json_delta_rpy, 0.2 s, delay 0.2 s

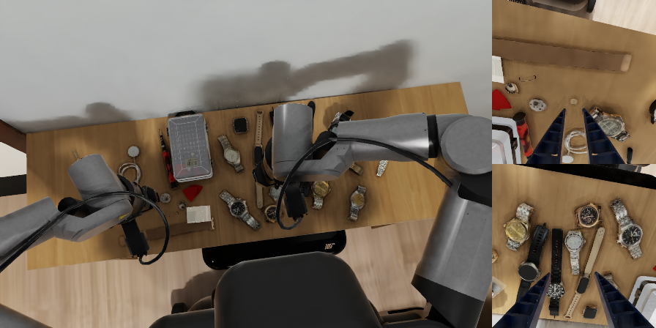R 330 -89 96, 0 0 -100, -17 98 0, 59. L 305 249 40, 1 0 -100, -22 98 -1, 22. Camera 151 8 1031, 22 -3 -97, -13 -99 0

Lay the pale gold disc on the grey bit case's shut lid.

{"right": {"grip": 0.60}, "left": {"position": {"x": 1.2, "y": -0.2, "z": -7.1}, "rotation": {"roll": 0.0, "pitch": -0.1, "yaw": -1.5}, "grip": 0.21}}
